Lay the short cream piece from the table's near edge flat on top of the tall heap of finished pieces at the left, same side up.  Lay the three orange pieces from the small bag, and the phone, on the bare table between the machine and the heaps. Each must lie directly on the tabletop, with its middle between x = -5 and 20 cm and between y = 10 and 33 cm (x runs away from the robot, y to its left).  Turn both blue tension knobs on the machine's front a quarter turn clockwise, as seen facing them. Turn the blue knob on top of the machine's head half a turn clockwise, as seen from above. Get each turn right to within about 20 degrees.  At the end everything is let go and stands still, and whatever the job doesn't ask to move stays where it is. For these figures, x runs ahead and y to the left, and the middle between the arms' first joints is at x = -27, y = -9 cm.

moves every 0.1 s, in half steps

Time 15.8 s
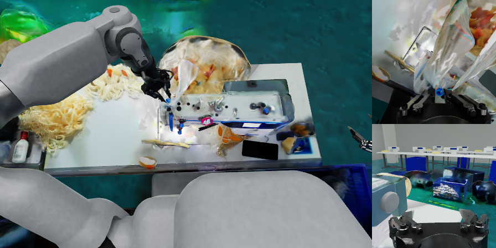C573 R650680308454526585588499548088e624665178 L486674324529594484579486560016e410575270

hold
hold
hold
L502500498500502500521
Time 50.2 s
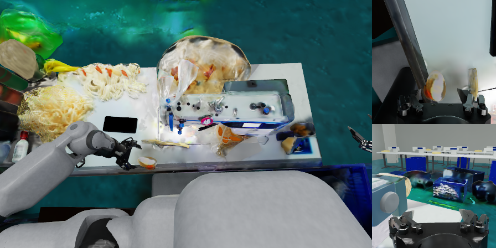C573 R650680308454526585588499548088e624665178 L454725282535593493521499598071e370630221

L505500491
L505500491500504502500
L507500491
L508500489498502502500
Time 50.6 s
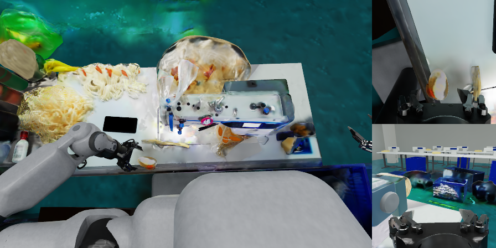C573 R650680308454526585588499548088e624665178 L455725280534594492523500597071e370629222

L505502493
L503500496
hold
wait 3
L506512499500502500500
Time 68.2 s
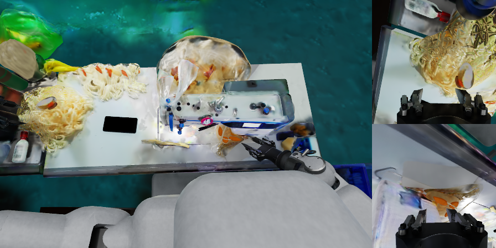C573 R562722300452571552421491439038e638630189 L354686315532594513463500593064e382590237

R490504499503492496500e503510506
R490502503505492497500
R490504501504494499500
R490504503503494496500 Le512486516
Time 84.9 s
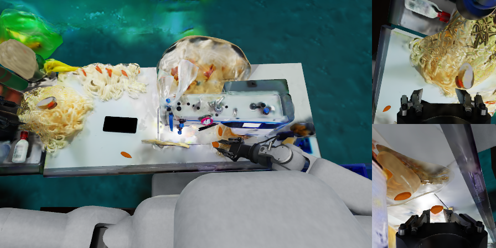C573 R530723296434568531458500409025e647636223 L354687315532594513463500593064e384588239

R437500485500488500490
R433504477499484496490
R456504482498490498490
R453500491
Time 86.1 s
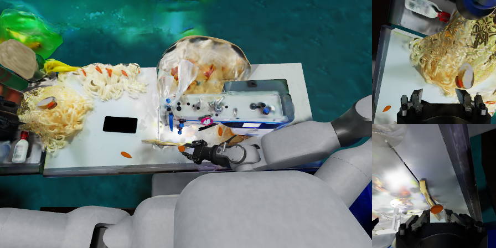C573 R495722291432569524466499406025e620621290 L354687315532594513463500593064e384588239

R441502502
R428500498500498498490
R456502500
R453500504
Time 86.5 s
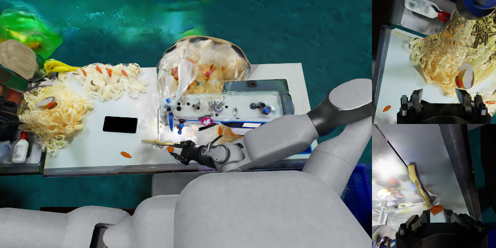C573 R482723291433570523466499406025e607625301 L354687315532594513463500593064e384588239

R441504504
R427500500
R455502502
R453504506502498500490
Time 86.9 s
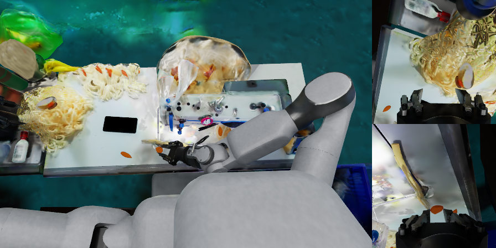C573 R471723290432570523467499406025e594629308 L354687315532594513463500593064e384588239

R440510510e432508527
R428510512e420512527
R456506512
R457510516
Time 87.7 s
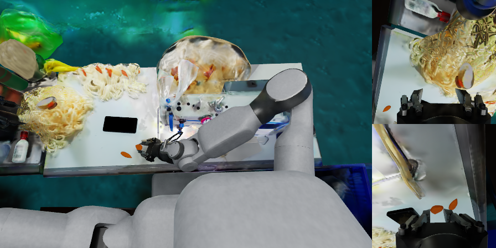C573 R449728294432570522469499405025e573635314 L354687315532594513463500593064e384588239

R466520515
R464518515
R472516514
R478514513502500500490
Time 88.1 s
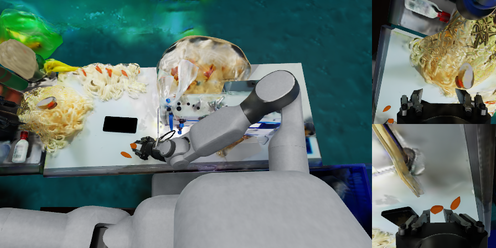C573 R442731296432570522469499405025e567638314 L354687315532594513463500593064e384588239

R487510508
R491510507
R493512505e498516498
R493514505e498518498
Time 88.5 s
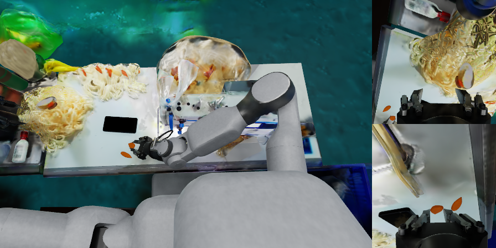C573 R440733297432570522469500405025e565640314 L354687315532594513463500593064e384588239

R491514505
R491512505
R494512503
R497508504500500500514
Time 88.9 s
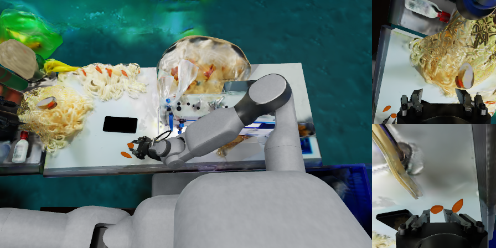C573 R439734297432569522469499405026e564642314 L354687315532594513463500593064e384588239

R499506504500500500514
R501504504500500500511
R502504502
R504502503
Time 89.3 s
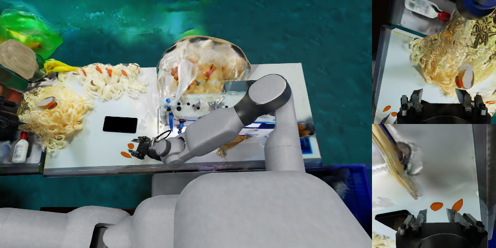C573 R439735297431569522469499405037e564642314 L354687315532594513463500593064e384588239

R503502505
R501502504
hold
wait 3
R521472493500502498500
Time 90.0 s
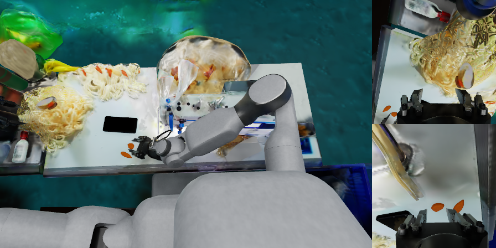C573 R440734298432570522468499405037e565642314 L354687315532594513463500593064e384588239

R544444488499504496500
R557448484495508493500
R565472485491512489500
R569486483490512484500
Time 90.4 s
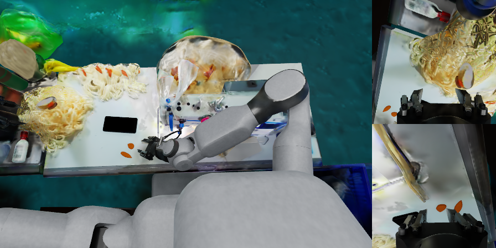C573 R453728296439576524461498408037e573636314 L354687315532594513463500593064e384588239

R546486490495508489500
R546488490495510491500
R562490488492514487500
R568488487492514485500
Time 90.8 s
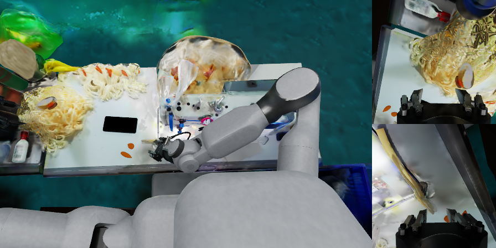C573 R465727294450583525452498412037e578632313 L354687315532594513463500593064e384588239

R544488490495508491500
R548490490493510491500
R564492491492514487500
R568488491492514485500
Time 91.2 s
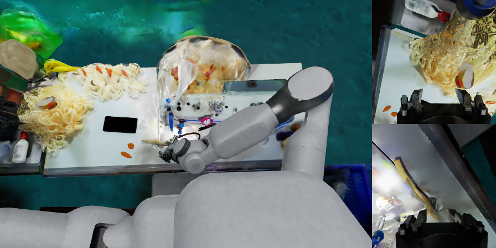C573 R477725293460588525444498417037e583629311 L354687315532594513463500593064e384588239

R546490492493510489500
R545490496493512491500
R563492495491516489500
R569490495491518489500
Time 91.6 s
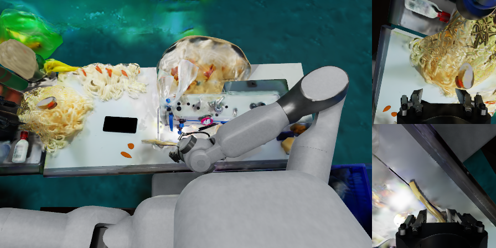C573 R490724292471593523435498424037e589625309 L354687315532594513463500593064e384588239

R541492496495510493500
R540494500495512493500
R561496500489520490500
R566496503489522490500
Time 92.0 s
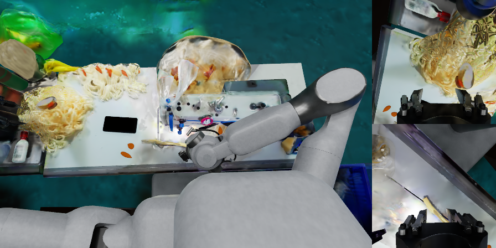C573 R499724291478595520428498431037e595623307 L354687315532594513463500593064e384588239

R566496505491522491500
R568498503489524492500
R560498504491522493500
R561500508493524493500
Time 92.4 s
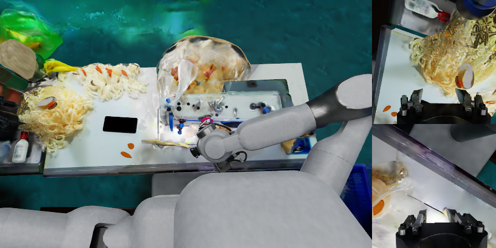C573 R514724293488598516416499446037e606621301 L354687315532594513463500593064e384588239

R565500511493528495500
R555500510495524495500
R552502515503528496500
R558504522506534499500
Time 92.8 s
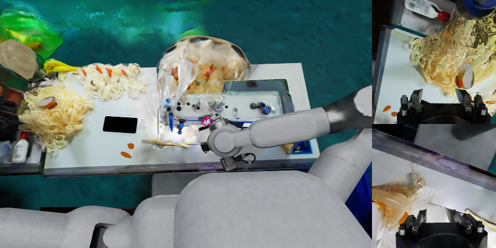C573 R526724296494598517406500465037e614620295 L354687315532594513463500593064e384588239

R539502511504520499500e523484479
R524502515510520501500e507482491
R524502528520526503500
R520502513512516502500
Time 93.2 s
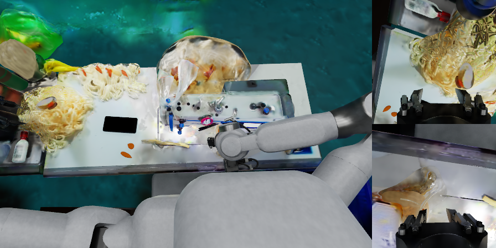C573 R532725301497596527402502481037e617618292 L354687315532594513463500593064e384588239

R513504506510514501500
R516504516514520504500
R516506512512518504500e493490505
R509504505506510501500e487478506
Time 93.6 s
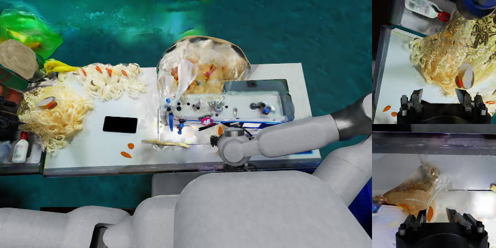C573 R535725305499594535400501494037e618619292 L354687315532594513463500593064e384588239

R507500507506506499500
R507500509508508501500
R509502507508510501500
R509504505506510501500e487488508
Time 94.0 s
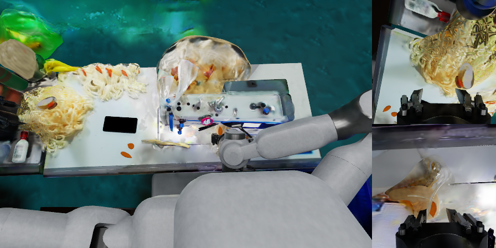C573 R537725307501591541400500501037e616618293 L354687315532594513463500593064e384588239

R507504505506510501500e484486510
R507500509508508501500
R504500503
R503502494
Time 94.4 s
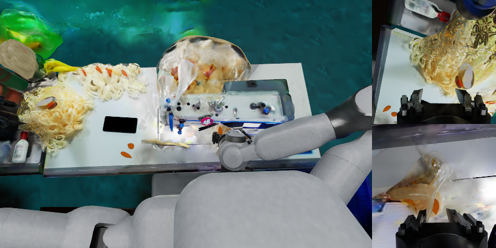C573 R538726309502590544400500506037e614617294 L354687315532594513463500593064e384588239

R501502496
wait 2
R501516506
R504532517
R504526515
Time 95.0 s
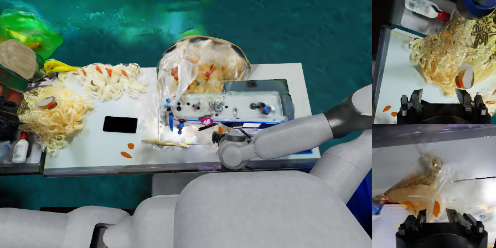C573 R539729310502590544400499505037e614618295 L354687315532594513463500593064e384588239

R503518508
R499518506
R501514504498500500473
R500506502498500500473
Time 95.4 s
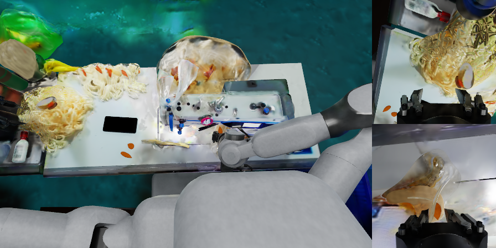C573 R539732311502590544400500505030e614619295 L354687315532594513463500593064e384588239

R500500502500500500481
R500500500500500500492
R498500500500500500492
R498500500500500500492
R500474486
R502448474
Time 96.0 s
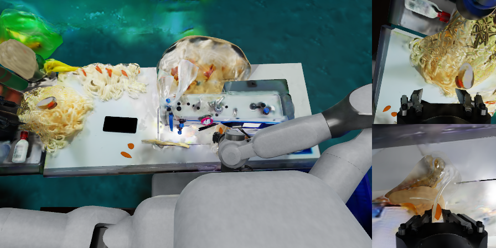C573 R539729309503590543400500506018e614618295 L354687315532594513463500593064e384588239

R497458481
R495484493
hold
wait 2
R491498491494492499490
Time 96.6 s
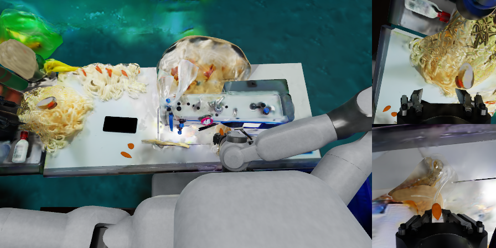C573 R539726307502590543400500504018e615616293 L354687315532594513463500593064e384588239

R483496479486482498490
R475494476482474498490
R473492476480472497490
R473492476478472497490e492472499
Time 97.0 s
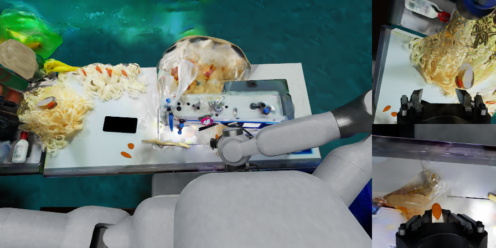C573 R534725300498596528401502485018e615613293 L354687315532594513463500593064e384588239

R473492478480472497490e485474504
R465492479484470498490
R455494478486468500490
R442496482492466501490
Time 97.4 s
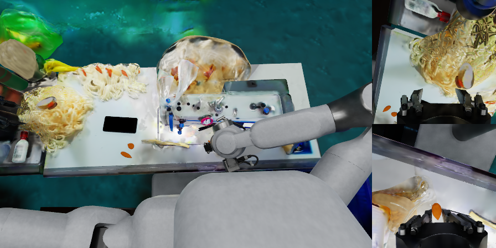C573 R526724295494599516407500462018e610609295 L354687315532594513463500593064e384588239

R433496487499466504490
R451498489501478504490
R453500491505482505490
R436500493509476507490
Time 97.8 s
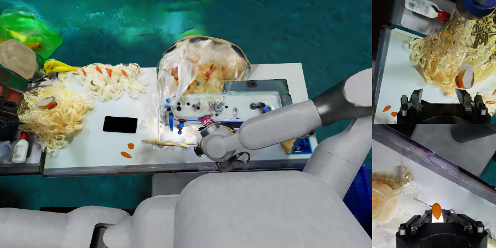C573 R514724293488598517416499446018e601609301 L354687315532594513463500593064e384588239

R443500492507478507490
R444500494507480505490
R434502495509476507490
R436502493507478507490
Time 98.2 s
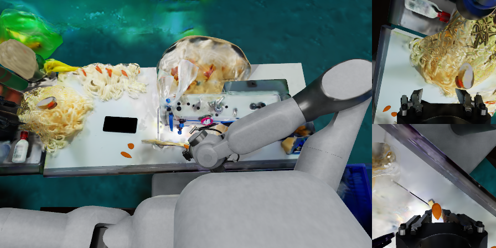C573 R502723291480596520426499433018e591610306 L354687315532594513463500593064e384588239

R440504494505480507490
R430506494507478507490
R428508494507478507490
R428510494505478507490
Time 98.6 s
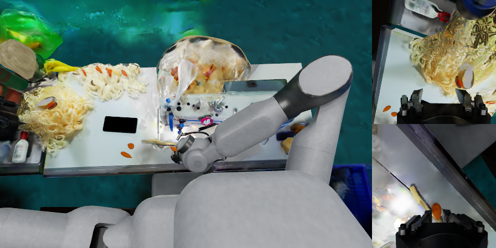C573 R488725290472594521438499422018e581613310 L354687315532594513463500593064e384588239

R430512496505478505490e457540518
R428514496505480505490e459548517
R452510497501490504490
R452510497499488504490
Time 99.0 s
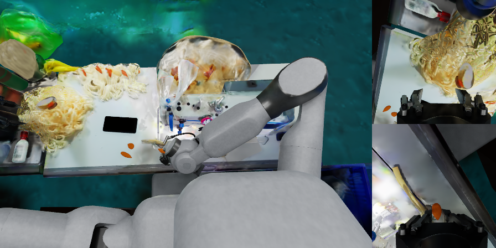C573 R476727289467592520448499415018e573620313 L354687315532594513463500593064e384588239

R438512497501482504490
R430514496503482505490e464552509
R455510502501490504490e487556506
R462514499499492504490
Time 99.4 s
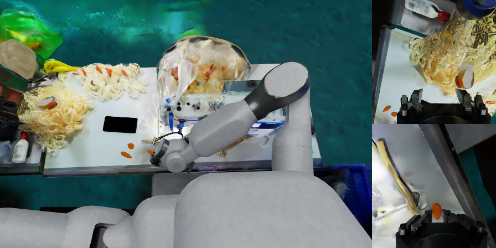C573 R465729288462591517458499409018e567627314 L354687315532594513463500593064e384588239

R458512500502490502490
R460514498502490502490e478540501
R467512502502492502490e490540501
R476512499
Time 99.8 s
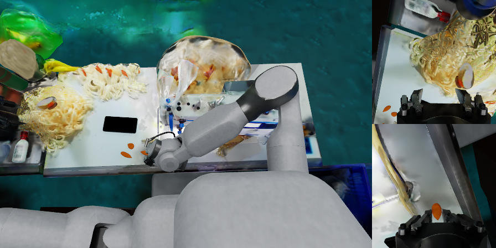C573 R457731288460590516464500407018e563633315 L354687315532594513463500593064e384588239

R482504500500498500490
R488508500
R490512503
R492514501500498502490
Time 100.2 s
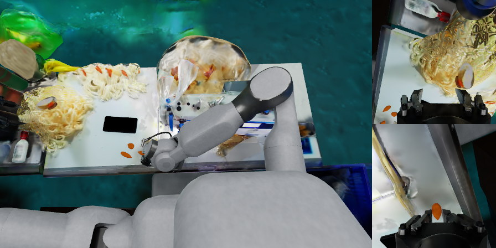C573 R454733288459590515465500406018e561634315 L354687315532594513463500593064e384588239

R492514501
R494516501
R494514503
R498508502500500498517
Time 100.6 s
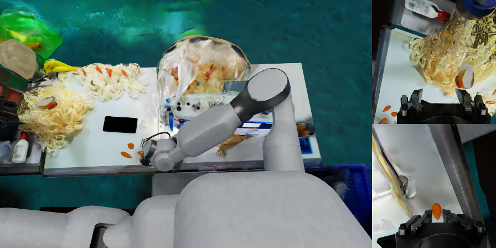C573 R453735288458590515465500406019e560636315 L354687315532594513463500593064e384588239

R500504500500500500517
R500502500500500500514
hold
hold
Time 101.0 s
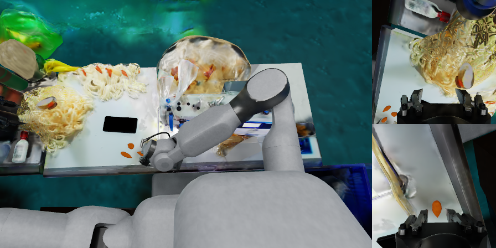C573 R453735288458590515465500406034e560635315 L354687315532594513463500593064e384588239

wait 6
R516468498500504500500
R533436496498506500500
R542430500497520506500
R552448503497534508500
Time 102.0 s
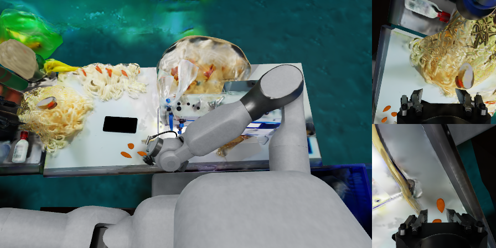C573 R461726289460590518454498411034e567631314 L354687315532594513463500593064e384588239

R557460498495536507500
R553458499495536507500e551508493
R553458499495536507500e546502492
R551460497495536507500
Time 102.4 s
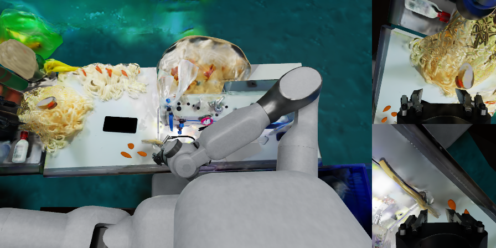C573 R472718289462589526431492428034e577631313 L354687315532594513463500593064e384588239

R552460501497536508496
R550460503497536508500
R548464507495536507500e525456491
R543466512495538507500e521444493
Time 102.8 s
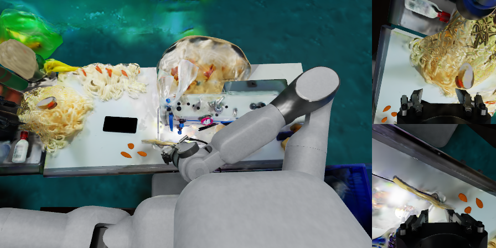C573 R483711290466588533414485451031e584628311 L354687315532594513463500593064e384588239

R541468526499538506500
R537474523497536506500
R520482515497520504500e509454493
R514486516497518504500e503444492
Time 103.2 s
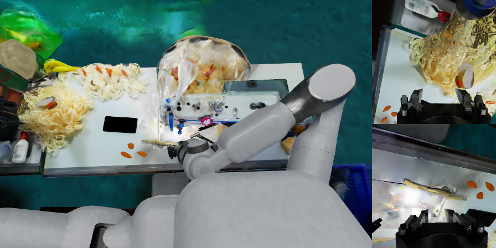C573 R489707294471588537406481470031e588621310 L354687315532594513463500593064e384588239

R519484527499524504500
R519486525499524504500
R510490516500514502500e501472494
R506492513500510502500e499464494
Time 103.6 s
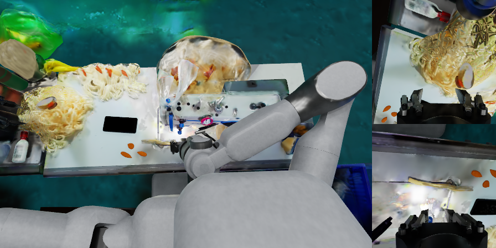C573 R492706297474588539404479483031e588616309 L354687315532594513463500593064e384588239

R508490517502512502500
R510492516500514502500
R510492514500514502500
R508490515499512504500e505478493
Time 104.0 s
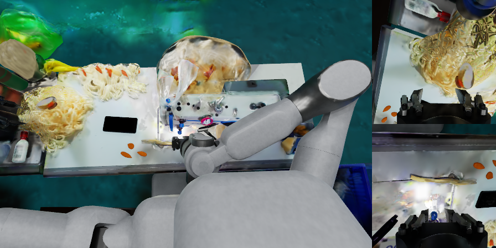C573 R494705299477588541403478492031e589614308 L354687315532594513463500593064e384588239

R506490513499512504500e503474492
R506492515502508500500
R503498506
hold
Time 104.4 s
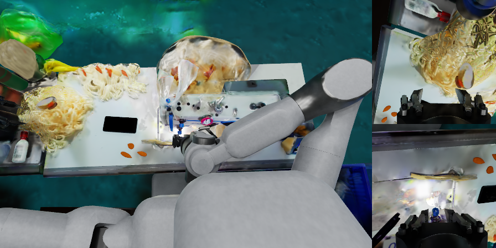C573 R495704301478588542403477497031e589611307 L354687315532594513463500593064e384588239

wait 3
R499504508
R496510512
R494512511
R497512510
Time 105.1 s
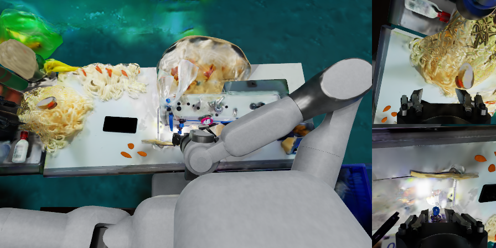C573 R494706303478588542403478497031e589611307 L354687315532594513463500593064e384588239

R497512510
R497512510
R497510510e498496500
R497506506498500502495e498494500
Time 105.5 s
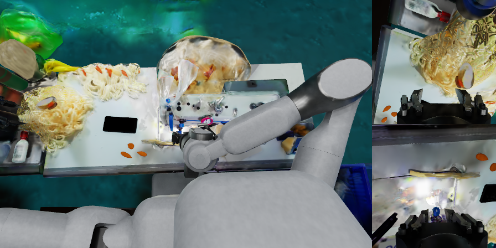C573 R494708305478588542403477496030e589612308 L354687315532594513463500593064e384588239

R500502502500500500495
R500500502500502500494
R498500500500500500494
R500498502500500500494
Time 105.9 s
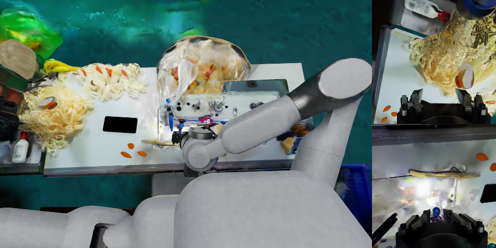C573 R494708305478588541403478497023e589611308 L354687315532594513463500593064e384588239

R500498500500500500494
R498498502500500500494
R498498500500500500494
R498498500500500502494
